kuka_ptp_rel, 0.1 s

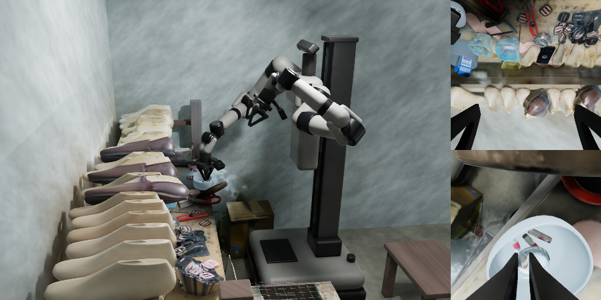R joints -34 28 -59 -96 -46 12 -80, 432 -34 48, -2 -1 -100, 76 65 -2, 10. L joints 51 84 116 -134 27 -68 -92, 276 247 407, 57 -3 -82, 2 100 -2, 89. Camera 512 1806 859, -9 -94 -34, -100 9 0

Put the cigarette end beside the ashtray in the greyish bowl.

R: PTP_REL {A1 0.03, A2 -0.07, A3 0.03, A4 0.14, A5 0.03, A6 -0.07, A7 0.05}
R: GRIP(20.7)
